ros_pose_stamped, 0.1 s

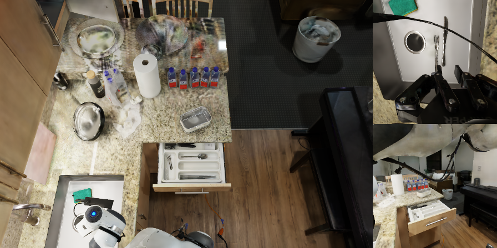R 311 690 85, 3 20 -98, -12 -97 -21, 28. Camera 105 257 1585, 46 -2 -89, -4 -100 1
pose: {position: {x: 0.3108, y: 0.6903, z: 0.0848}, orientation: {x: -0.993, y: 0.062, z: -0.007, w: 0.103}}
gripper: {position: 0.0284}

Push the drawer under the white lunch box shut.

pose: {position: {x: 0.3184, y: 0.6831, z: 0.0821}, orientation: {x: -0.991, y: 0.084, z: -0.005, w: 0.105}}
gripper: {position: 0.0280}
